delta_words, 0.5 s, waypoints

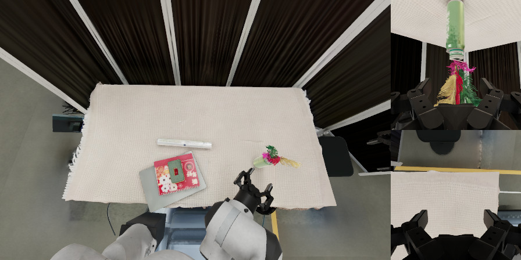R 649 554 104, 0 100 0, 0 0 -100, 85. L 253 628 31, 66 36 66, -71 1 70, 75. Camera 859, 0 94 34, 100 0 0

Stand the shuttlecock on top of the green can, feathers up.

R right 0 close 1 L right 2 down 2 away 1 tipaway 0
